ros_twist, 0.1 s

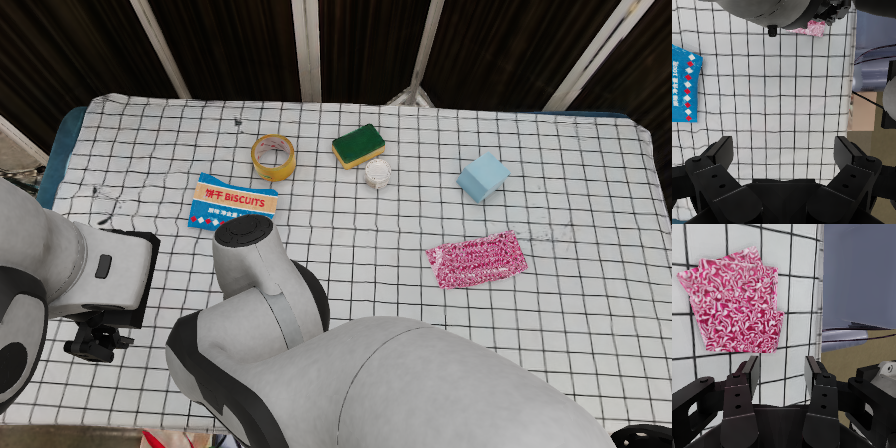R 262 98 90, -44 -1 -90, -90 -2 44, 40. L 325 251 305, -1 0 -100, -100 1 1, 85. Camera 241 -11 846, 36 1 -93, 5 -100 1

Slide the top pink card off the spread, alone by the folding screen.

right_twist: {linear: {x: -0.034, y: -0.003, z: -0.083}, angular: {x: -0.01, y: -0.06, z: -0.10}}
right_gripper: {position: 0.040}
left_twist: {linear: {x: 0.000, y: 0.000, z: 0.000}, angular: {x: 0.00, y: 0.00, z: 0.00}}
left_gripper: {position: 0.085}
